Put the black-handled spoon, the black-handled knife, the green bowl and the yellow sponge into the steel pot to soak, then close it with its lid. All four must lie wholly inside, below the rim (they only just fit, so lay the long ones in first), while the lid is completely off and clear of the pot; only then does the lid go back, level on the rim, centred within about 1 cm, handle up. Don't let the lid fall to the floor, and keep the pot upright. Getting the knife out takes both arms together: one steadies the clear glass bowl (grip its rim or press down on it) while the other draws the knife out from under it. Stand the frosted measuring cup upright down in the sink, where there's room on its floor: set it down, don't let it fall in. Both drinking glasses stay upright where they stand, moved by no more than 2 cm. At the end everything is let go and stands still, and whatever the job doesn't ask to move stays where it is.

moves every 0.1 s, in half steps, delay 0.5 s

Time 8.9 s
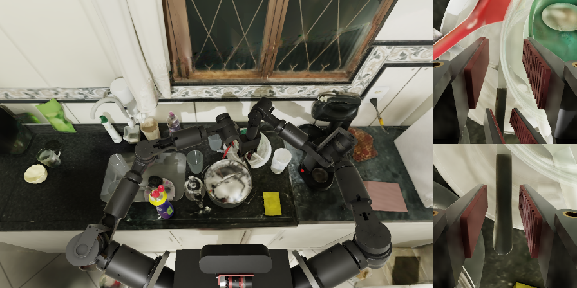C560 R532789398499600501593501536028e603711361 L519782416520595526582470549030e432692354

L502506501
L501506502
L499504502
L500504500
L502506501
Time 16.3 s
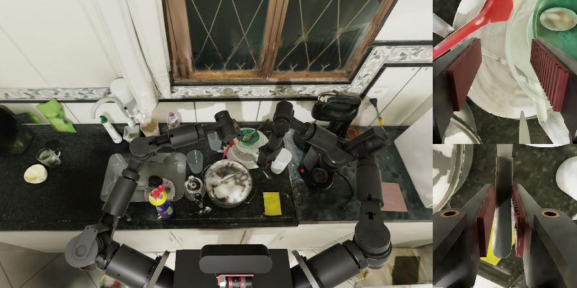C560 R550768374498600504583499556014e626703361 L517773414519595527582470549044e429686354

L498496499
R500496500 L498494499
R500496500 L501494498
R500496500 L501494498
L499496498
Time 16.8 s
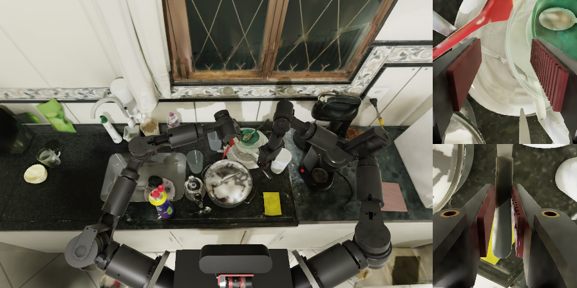C560 R550767374498600504582499557014e626702361 L517772413519595527582470549044e428685354

R499496502501500502490 L499496498
L500494500
R502498501 L500494500
R500498500 L499494498
R500496500 L499496498
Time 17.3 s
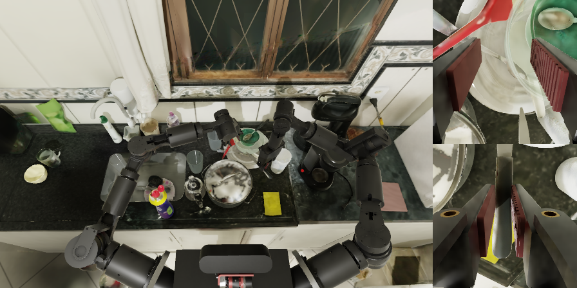C560 R550766374498600504582499557014e626702361 L517770413519595526582470549044e428685354

hold
hold
hold
hold
L501500496e500500500
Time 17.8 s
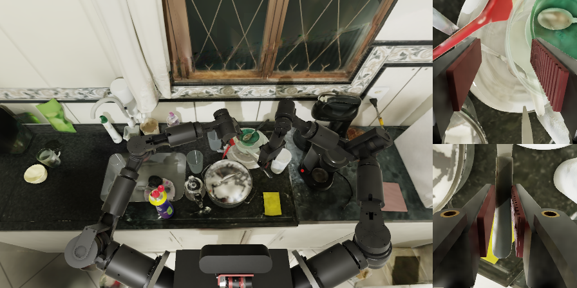C560 R550766374497600504582500557014e627702361 L516769413519595527582470549044e427684354

L501498490499508502500e500498500
L502496480500518506500e502496499
L500494471500524508500e505494497
L501492461499532510500e503494497
L502488452498538512500e505492497
L501486448498542512500e505490497
L498484443498546514500e503490497
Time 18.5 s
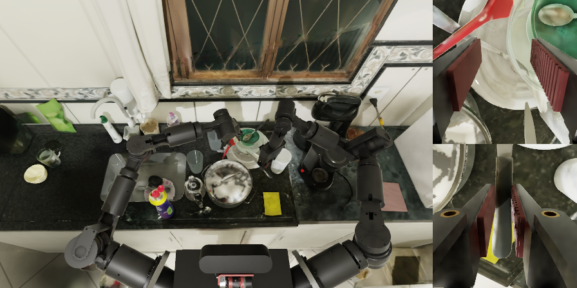C560 R550765374497600504582500557014e627702361 L516768410518595525587473542044e427683354

L496484438498552514500e506490495
L497482434498556514500e503488497
L493480433498556514500e506488495
L490478436496556513500e504488495
L488478436496558513500e504488495
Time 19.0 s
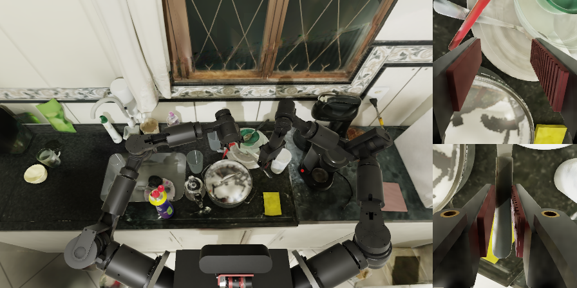C560 R550765374497600504582500557014e627702361 L515765399515597518598483509044e428681354

L487478438497556511500e503488497
L485478439497556510500e501488496
L485478445495552509500e503490497
L485480452495548509500e506490495
L486482456498544508500e506490495
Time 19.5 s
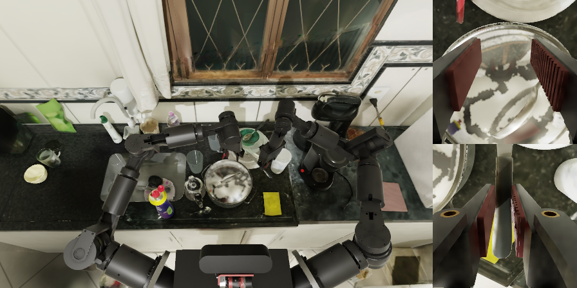C560 R550765374497600504582500557014e627702361 L513761382509599509590496457044e429678353

L486484462498536508500e503492497
L488486471496530505500e503494497
L492490479497522503500e501496498
L495494488499512502500e500498500
L499498496e500500500
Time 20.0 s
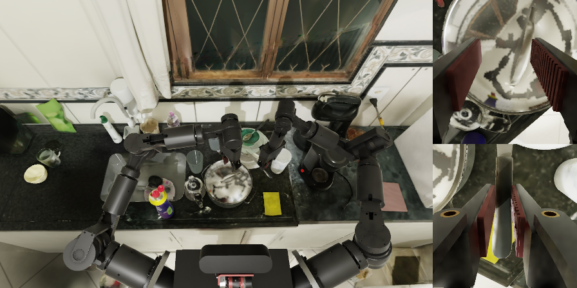C560 R550765374497600504582500557014e627702361 L509756369503600503560500420044e429676352

hold
hold
hold
hold
L501512498500500500496
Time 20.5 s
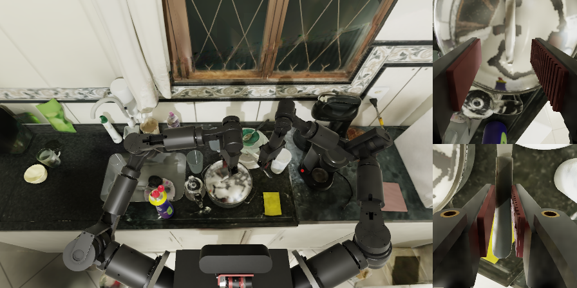C560 R550765374497600504582500557014e627702361 L507753364500600500546500411044e430675351

L501524498
L501528498
L501530498498502499500
L501530498
L501530498
L501530498
L500530500
L499518502
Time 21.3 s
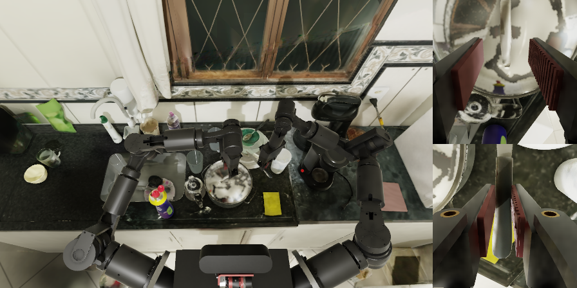C560 R550765374497600504582500557014e627702361 L508758362500600500545500410040e430677352

L498516499
L498520499
L500520500
L500510500500500500460
L500502500500500500460
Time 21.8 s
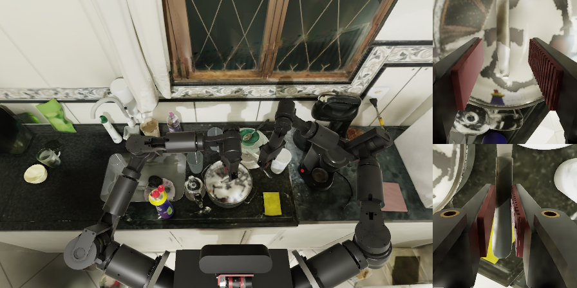C560 R550765374497600504582500557014e627702361 L508765362501600500544500410040e429681353

L499500502500500500472
L500500500500500500488
L500500500500500500488
L500500500500500500488
L500490500
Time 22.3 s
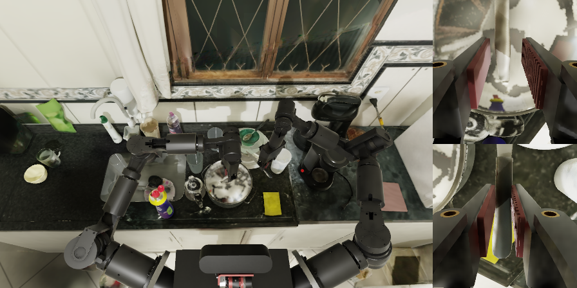C560 R550765374497600504582500557014e627702361 L508767362500600500544500410013e429682353

L500480500
L500476500
L500474500
L500474500
L502474501
L502474501
L500474500
L500484500
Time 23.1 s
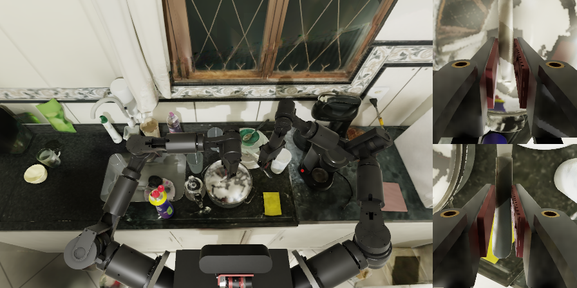C560 R550765374497600504582500557014e627702361 L507764362500600500544500410013e429680353

L502496501
hold
hold
L490496505e491498502
L464490523e466498511
